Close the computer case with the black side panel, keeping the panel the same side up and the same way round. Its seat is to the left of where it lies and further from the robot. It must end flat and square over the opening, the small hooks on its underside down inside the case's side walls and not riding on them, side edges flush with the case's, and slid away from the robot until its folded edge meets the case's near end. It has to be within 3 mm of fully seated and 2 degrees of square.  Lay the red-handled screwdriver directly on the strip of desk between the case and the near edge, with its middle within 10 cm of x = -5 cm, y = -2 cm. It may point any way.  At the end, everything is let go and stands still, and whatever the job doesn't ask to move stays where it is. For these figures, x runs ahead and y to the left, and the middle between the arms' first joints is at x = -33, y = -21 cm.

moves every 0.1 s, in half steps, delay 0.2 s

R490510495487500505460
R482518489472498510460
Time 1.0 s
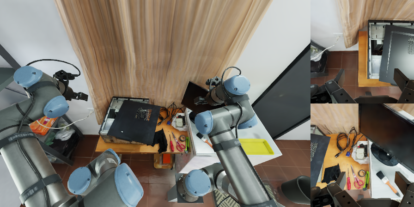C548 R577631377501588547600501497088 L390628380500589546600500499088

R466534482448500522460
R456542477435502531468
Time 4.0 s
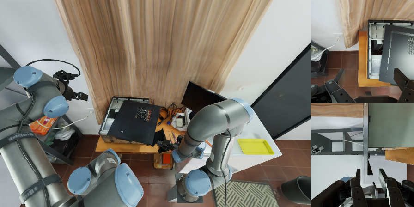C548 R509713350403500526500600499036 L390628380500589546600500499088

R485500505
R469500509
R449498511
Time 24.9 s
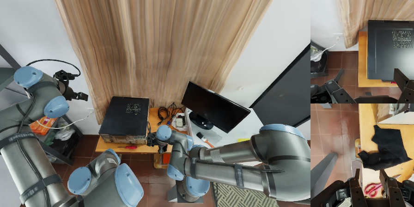C548 R515711345501598518504482598039 L391628380500589546600500499087

hold
hold
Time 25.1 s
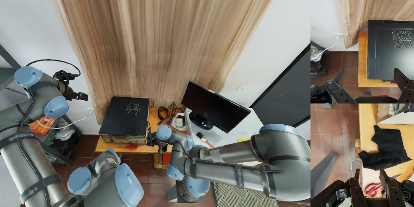C548 R515711345501598518504482598039 L391628380500589546600500499087

hold
hold
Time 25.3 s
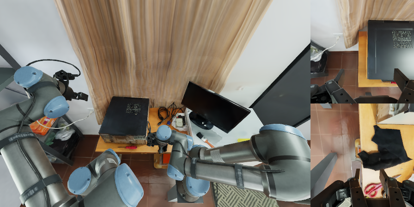C548 R515711345500598518504482598039 L391628380500589546600500499087

hold
hold
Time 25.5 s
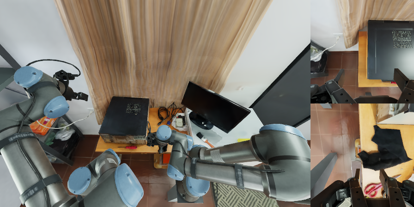C548 R515711345500598518504482598039 L391628380500589546600500499087

done
